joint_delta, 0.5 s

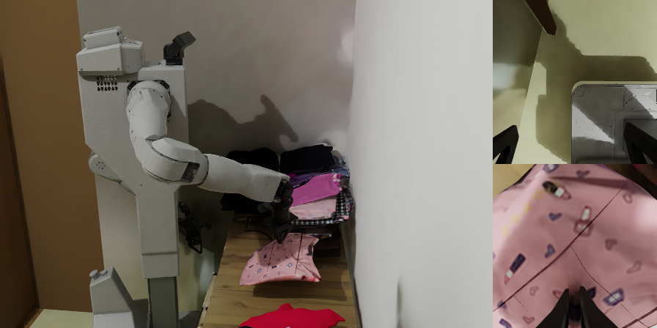R joints -48 -85 74 108 8 6 61, 436 -433 177, 4 15 -99, 88 47 10, 9. L joints -41 4 0 -94 4 30 -1, 172 242 -208, 37 0 -93, 0 -100 0, 89. Torso joints -167. Base. Head -16 47. Camera 125 -1965 1026, 12 93 -34, 99 -13 0

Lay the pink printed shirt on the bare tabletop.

R624549425436546510463491 E500501
